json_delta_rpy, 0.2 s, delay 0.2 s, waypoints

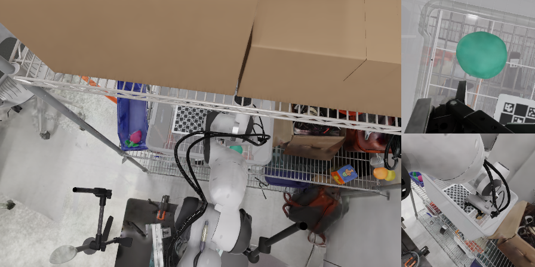R 671 -131 104, -21 -1 -98, -25 97 4, 87. Camera 324 -40 1328, 28 5 -96, 17 -99 0

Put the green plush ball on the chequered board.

{"arm": {"position": {"x": -2.6, "y": -18.4, "z": -4.8}, "rotation": {"roll": -2.6, "pitch": 1.1, "yaw": -8.6}, "grip": 1.00}}
